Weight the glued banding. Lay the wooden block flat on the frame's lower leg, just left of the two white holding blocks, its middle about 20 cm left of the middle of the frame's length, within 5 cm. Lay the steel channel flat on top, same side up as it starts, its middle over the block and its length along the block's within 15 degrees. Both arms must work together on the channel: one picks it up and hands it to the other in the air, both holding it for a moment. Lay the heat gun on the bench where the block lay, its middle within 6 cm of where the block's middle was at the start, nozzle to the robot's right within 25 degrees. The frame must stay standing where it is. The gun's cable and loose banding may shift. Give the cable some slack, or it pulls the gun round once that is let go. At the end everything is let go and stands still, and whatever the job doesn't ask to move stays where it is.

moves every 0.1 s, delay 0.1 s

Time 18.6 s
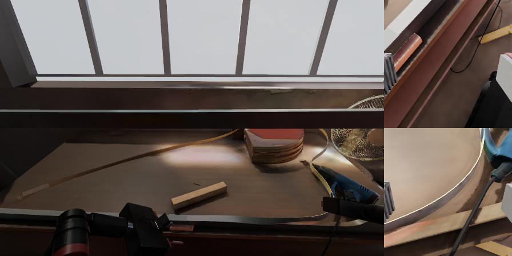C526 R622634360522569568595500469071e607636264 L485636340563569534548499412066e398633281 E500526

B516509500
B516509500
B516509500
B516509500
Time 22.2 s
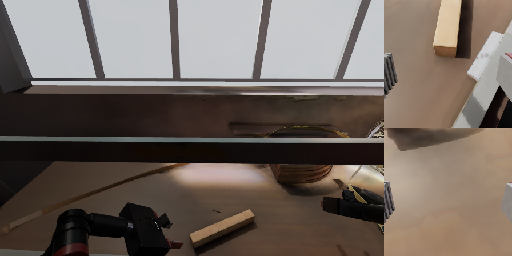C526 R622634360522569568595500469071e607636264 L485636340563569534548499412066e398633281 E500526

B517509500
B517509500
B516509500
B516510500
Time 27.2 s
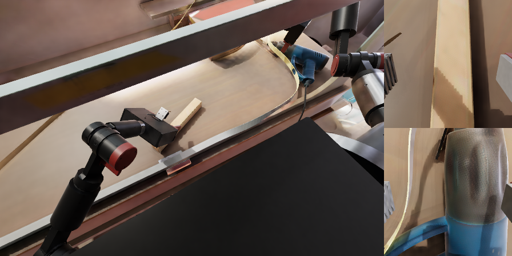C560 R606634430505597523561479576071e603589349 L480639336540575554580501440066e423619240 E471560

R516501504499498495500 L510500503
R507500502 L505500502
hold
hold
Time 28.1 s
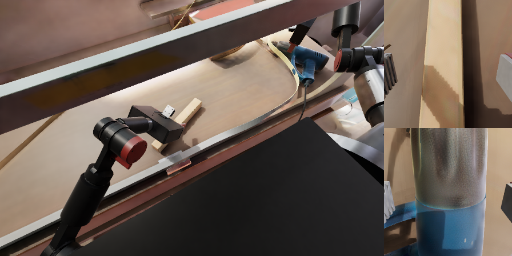C560 R613636433511597522556476579071e603586350 L484641338540575553580500440066e428617241 E471560

R502514505500499501500 L504511506
R501515504 L504511506
R501515503 L503511506500501501500
R501515503 L503512507
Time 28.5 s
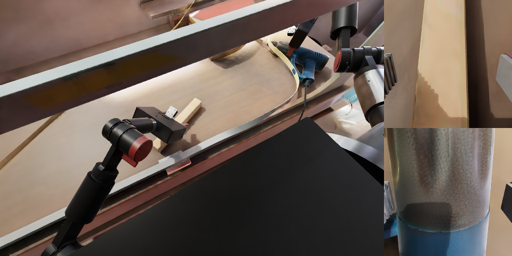C560 R615642434510597522556476579071e603587350 L485646340540575553580500440066e428617241 E471560

R501514503 L504511506
R501513504 L504510506e506499499
R501510503e493501501 L502507504
R500506501e494502500 L502504502
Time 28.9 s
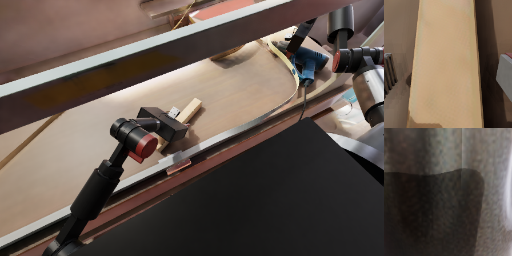C560 R615648436510597522556477579071e603587350 L486650343540575553580501439066e429616242 E471560

R499503500500499500460 L501502501500500500460
R500501500500499500460 L500500501500500500460
R500500500500500500460 L500500501500500500460
R500499500500500499460 L500500500500500500460
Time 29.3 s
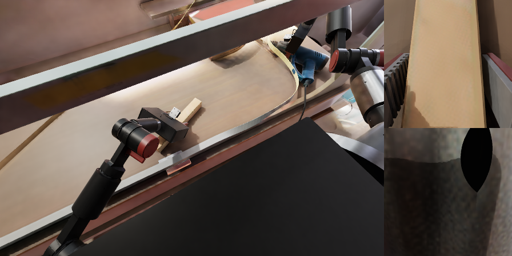C560 R615649436509597522556477580065e601587350 L487651343540575553580500440038e430616242 E471560

R500499501500500499460 L500500499500500500468
L500499500500500500467
L500500500500500500467
hold
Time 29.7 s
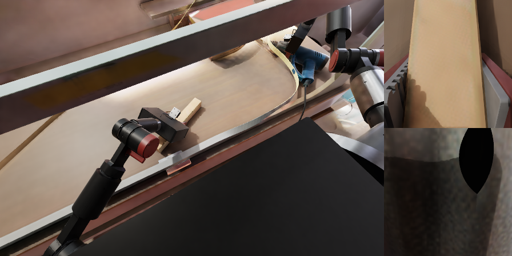C560 R615649436510597522556477579065e601587350 L487651343540575553580501440033e430616242 E471560

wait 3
R499496498 L499496498
R498492497 L498492497
R496485494499501499490 L495485493
R494477493499502498490 L493479490
R492471492498503498490 L488479483500502500490
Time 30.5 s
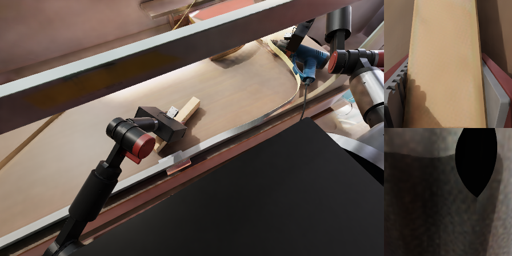C560 R614645434512597521556476580065e601588350 L485646341539575553580501439033e429617241 E471560

R491467490498503498490 L484479477500504500490
R488469488499504498490 L478487469500507500490
R485473487498506498490 L474492463500510500490
R478481483498510498490e480501504 L470498458500512500490
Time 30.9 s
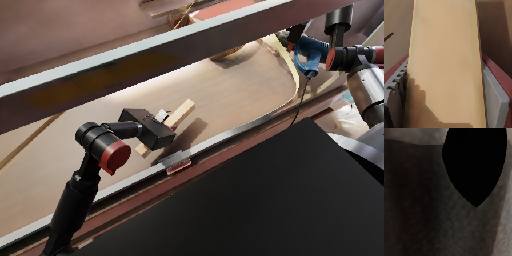C560 R608631428516597516561477576065e596587352 L476638328545575549573501431033e421621236 E471560

R472486480498513498490e476506502 L469500456500513500490e476515476
R466493477497515498490 L468502455499512500490e476513476
R463497476498517498490 L469501455499512499490
R461499475498517499490 L469501456500512500490
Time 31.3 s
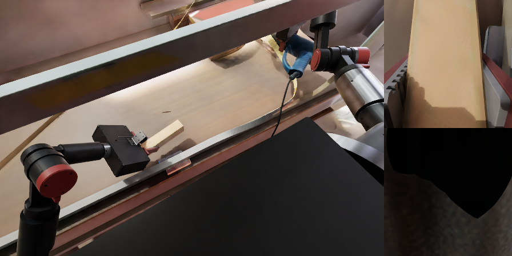C560 R596627420522597509575477562065e588588353 L464638311553575540560501420033e411626228 E471560

R461499474497517499490 L470501457500511500490
R461498474497518498490 L474503463499509500490
R461498474498518498490 L478503469499507500490
R461499474498517499490 L482503475500503500490
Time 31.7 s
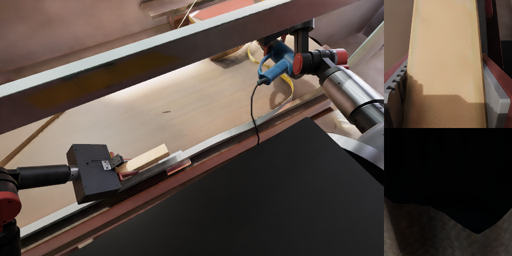C560 R580627409525597499589477539065e576591352 L451639293559575531546500411033e399629218 E471560

R461499474498517499490 L486505480
R463501473498518500490 L490505484
R465502472498518500490 L492504488
R466503470498518500490e471507488 L495502493
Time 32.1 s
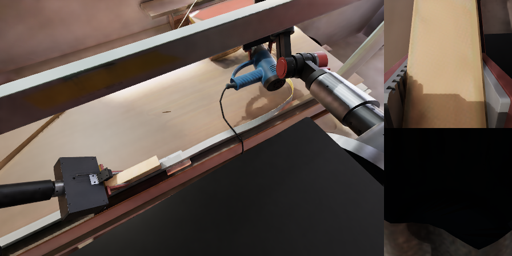C560 R563627398525596489596477514065e565592350 L446640285559575530545500411033e395631211 E471560

R466504470499518500490e470509486 L497501497
R466505469499518500490
R466504469499518500490
R467504470499518501490
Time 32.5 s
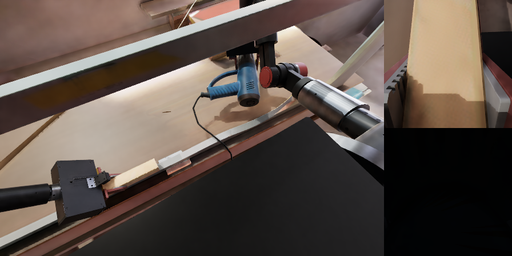C560 R547629383520596480596476483065e552596344 L444641284559575530545500411033e394631209 E471560

R467505470499518501490
R466505469499518500490
R466504469499518500490
R467505470499518500490
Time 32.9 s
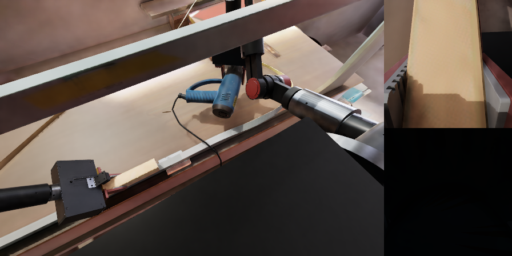C560 R535631372515596475588476459065e543599337 L444641284559575530545500411033e394631209 E471560

R468506470499519500490
R482503482499510501490e479500482 Le497499501
R482503483499509500490e479500480
R472506475500518499490
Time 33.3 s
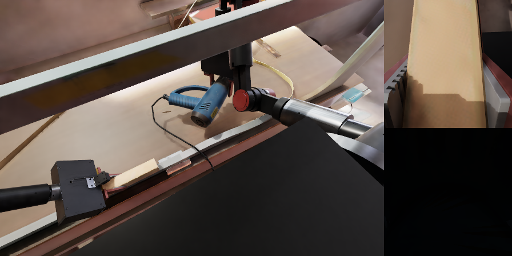C560 R523633362508596471577476441065e534601328 L444641284559575530545500411033e394631209 E471560

R469508470500518500490
R470508471500518500490
R469508471500518500490
R469509471500518499490
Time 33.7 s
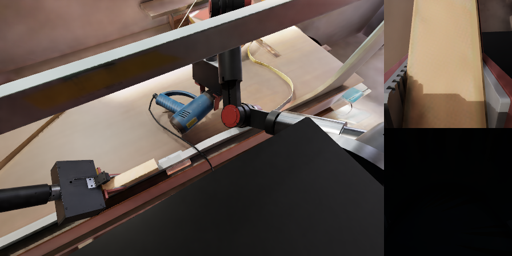C560 R511637350501596471556475421065e525603315 L444641284559575530545500411033e394631209 E471560

R471509471500517499490e479497461
R471508472500517500490e481496461
R476509476500514500490
R482511480500511500490
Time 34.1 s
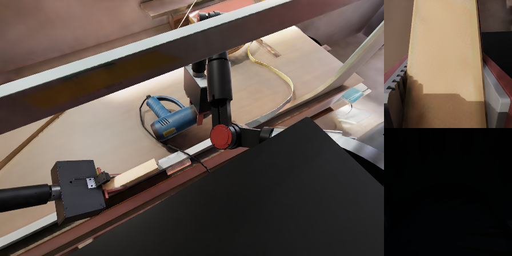C560 R499641339495596472533475409065e517602301 L444641284559575530545500411033e394631209 E471560

R489513487500507500490
R494514492500503500490
R498512495e508511497
R500511497e510512501
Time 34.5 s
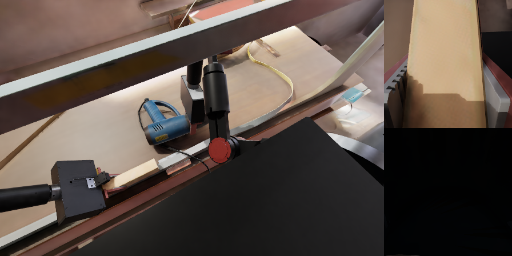C560 R494646334492596472526475407065e516603293 L444641284559575530545500411033e394631209 E471560

R501508499
R501505500
R500502500
hold
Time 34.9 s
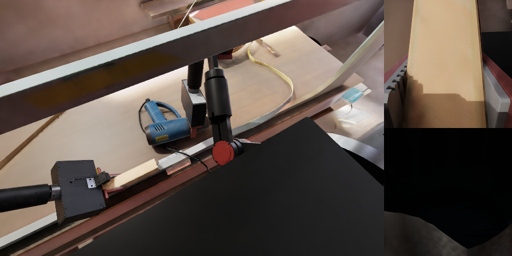C560 R495649333492596472525475407065e519606293 L444641284559575530545500411033e394631209 E471560

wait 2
L500501500
L501502500
L500503500
L500503499
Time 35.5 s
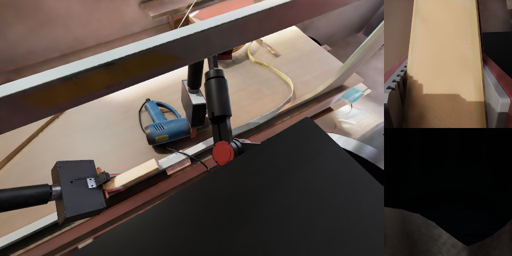C560 R495650333492596472525475406065e519606293 L444642284559575530545500411033e394631208 E471560

L500503499
L500504500
L500504501
L500503500
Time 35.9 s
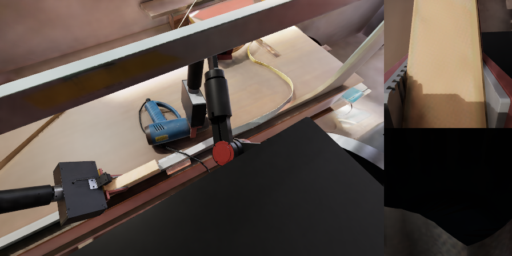C560 R495650333492596472525475406065e519606293 L445643284559575530545500411033e394631207 E471560

L500503500
L500500500
L500500500
hold
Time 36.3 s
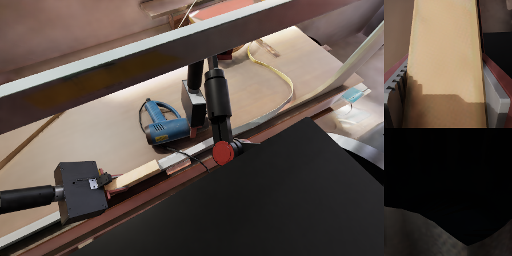C560 R495650333492596472524475406065e519606293 L445643284560574530545500411033e394631207 E471560

hold
R500500500500500500514 L500500500500500500533
R500500500500500500506 L500500500500500500533
L500500500500500500528
L500500500500500500515
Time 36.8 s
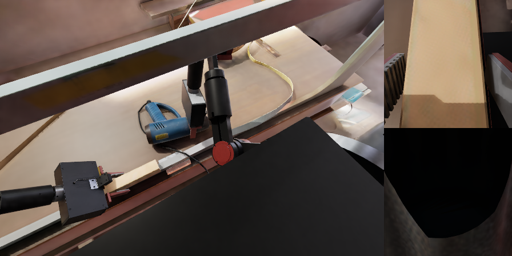C560 R495650333492596473523475406072e519606293 L445644284560574530545500411062e394631207 E471560

hold
hold
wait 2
R501495501 L500498500
R501491502 L499497499
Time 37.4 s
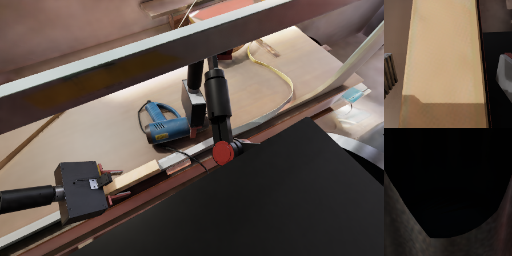C560 R495649333492596473524475406071e518606293 L445644284560574530545500411066e394631207 E471560

R501484505 L498494499
R502477507 L498492499501500499500
R504473512502498500500e501494521 L498491499501500498500
R506472516503497500500e502493524 L497490499
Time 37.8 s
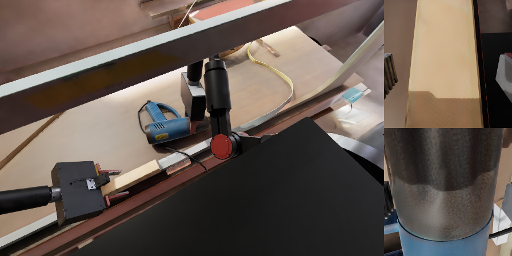C560 R495641336492596473525476406071e518604297 L444641284560574531545500411066e393631207 E471560

R511478524505494500500 L496489499501500499500
R514483529508491500500 L497488499501501498500
R517488534510489500500 L498489499
R520493539511488500500 L498489501501500499500
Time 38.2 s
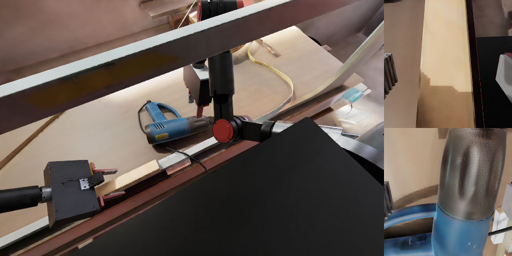C560 R500633346495598481536484408071e520602308 L443637283562572531544500410066e392630209 E471560

R523495539511487500500 L499491505
R525496537510486500500 L501493509500501499500
R528497534508485499500e515503517 L503495513
R531499533507484498500e516503517 L503496516500501499500
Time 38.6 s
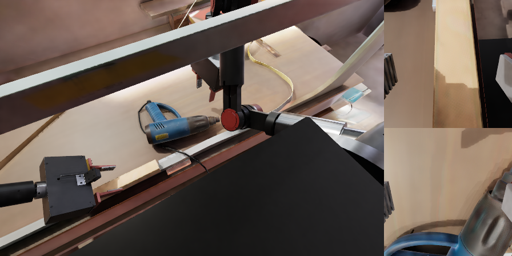C560 R510631362497600496556498417071e527604317 L443634285563571531544500410066e391629212 E471560

R532500531506484498494 L504496518
R534501529505484499494 L505496519501501499500
R535501529504483499500 L505496519
R535501529504483498500 L505496518500501500500
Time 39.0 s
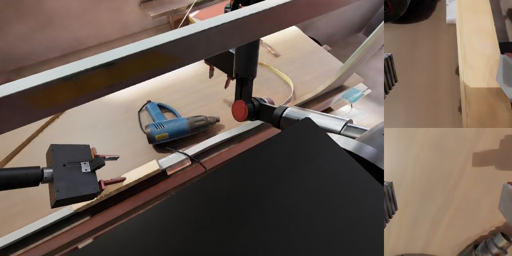C560 R524631376499600504576504435067e536606325 L444633293564570530543500410066e391627219 E471560

R535501529505483498500 L504496518501502500500
R535501529505483498500 L504496518
R535501529505484498494 L505496518500501499500
R535500529504484498494 L505496518
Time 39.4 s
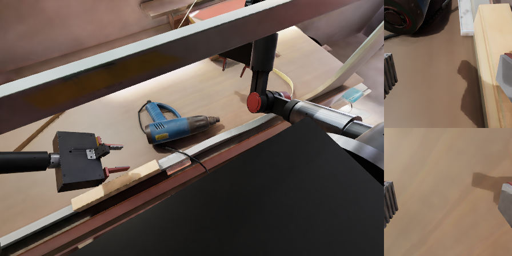C560 R541631390499599513592505462064e550607333 L447631302565570529540500408066e392624226 E471560

R535500529504483498500 L505496519500501499500
R535501529505483498500 L505496519
R534501529505483499500 L505496518501501499500
R535501528504483499500 L504496518
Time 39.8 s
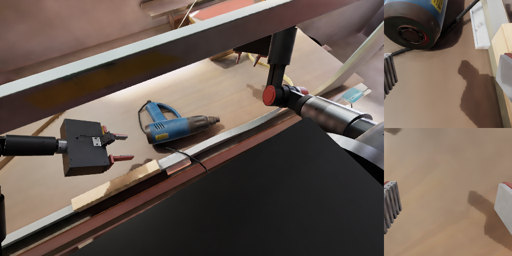C560 R554631401498598518599504486062e561607338 L449630309566569528539499408066e393621232 E471560

R535500529504483498495 L504496518500501500500
R535500529505483498495 L505496518500502500500
R535503529505484499500 L505496518
R535506530505485500500 L505496519501501499500
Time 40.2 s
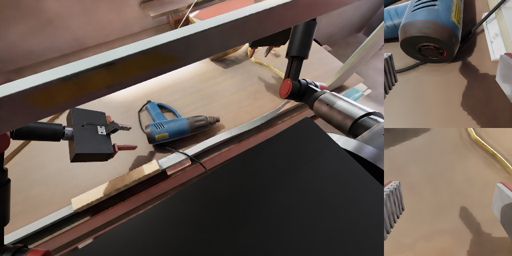C560 R569632413495597524599502514058e574605342 L451629316567569527537500407066e395616238 E471560

R536510532506486501500 L505496519
R536515533507486502500 L505496518500501499500
R536518533507487502500 L505496518
R537521534507488503500 L504496518501501499500
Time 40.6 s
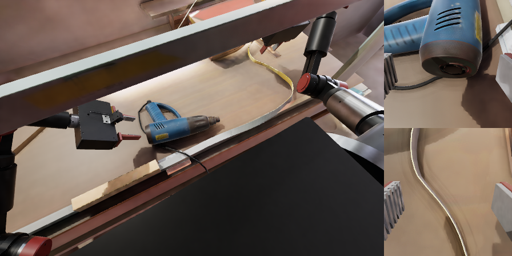C560 R584638428487594532593501537058e587602344 L453628325568568526536500407066e396612244 E471560

R532518530506489503500 L504496516
R528514526506491503500 L504497514
R519510518504494502500 L503497510500501500500
R513506511502497501500 L502498506
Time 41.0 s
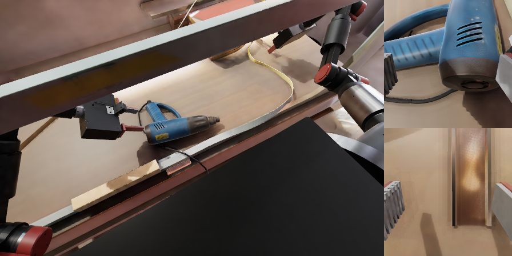C560 R598646440478590537586500552058e597597346 L454627331569567526535500406066e397608249 E471560

R507502506 L501499503
R501500501
hold
hold
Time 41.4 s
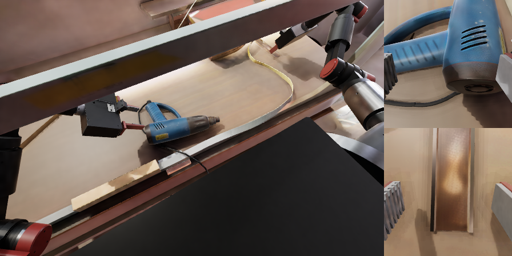C560 R600647442476590537584500554058e599594347 L455627332569567525534500406066e398607250 E471560

R500501502
R499502503
R498502503
R499501503
R499501503
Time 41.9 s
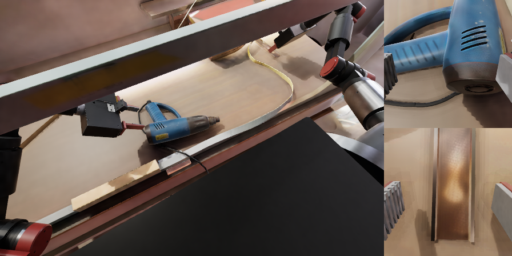C560 R598647443475589538584500554058e599593347 L455627332569567525534500406066e398607250 E471560

R499502504
R498502504
R499501503
R499502503
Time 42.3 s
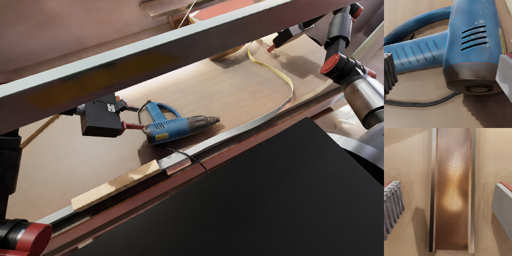C560 R598648445475589538584501554058e598591348 L455627332569567525534500406066e398607250 E471560

R499502503
R498502503
R499502503
R499502503
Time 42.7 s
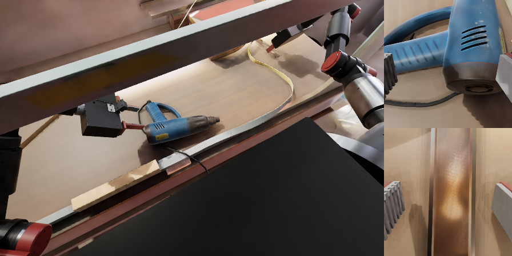C560 R597649446475589538584501554058e598590349 L455627332569567525534500406066e398607250 E471560

R499502503
R498502503500501500500
R499501503
R500502502
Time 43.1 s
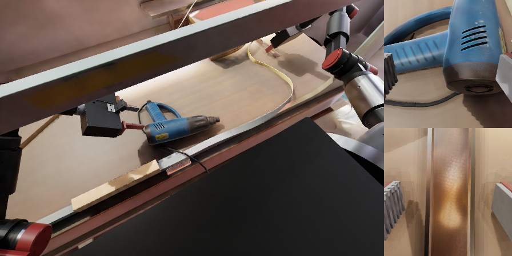C560 R596650447476589538585500553058e598588350 L455627332569567525534500406066e398607250 E471560

R500504500
R500503500
R500503500
R500504500
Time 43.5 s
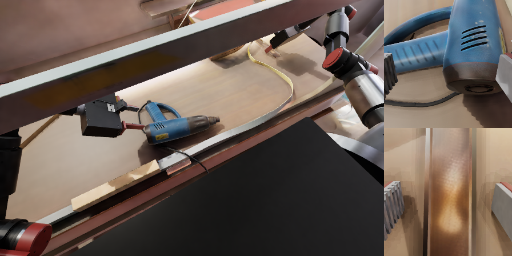C560 R596652448476589538585500553058e599588350 L455627332569567525534500406066e398607250 E471560

R500503500
R500503500
R500503500
R501503500
